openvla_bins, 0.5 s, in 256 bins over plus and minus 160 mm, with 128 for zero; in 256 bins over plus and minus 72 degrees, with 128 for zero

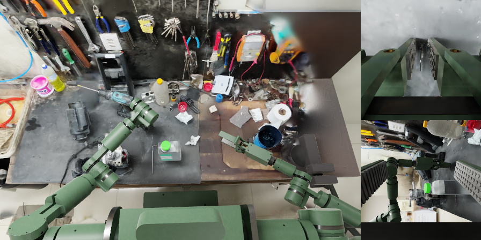R 173 69 1038, -82 -41 40, 27 34 90, 85. L -188 41 1350, 0 32 95, 99 -12 5, 17. Camera 1296, -1 -36 -93

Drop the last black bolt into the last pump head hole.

128 128 128 128 128 128 255 129 129 132 128 129 131 56
